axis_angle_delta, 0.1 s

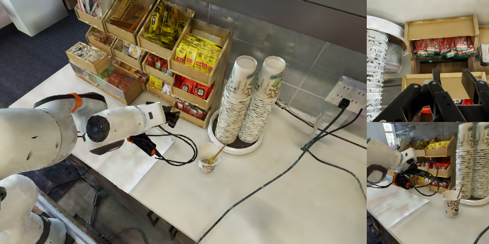R 578 -147 157, 80 -7 -60, 9 100 0, 37. Camera 170 -472 836, 47 32 -82, 57 -83 0

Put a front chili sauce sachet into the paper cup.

position: 1.4 2.5 -1.7; rotation: 0.03 0.47 0.88 2.9; gripper: 3.7
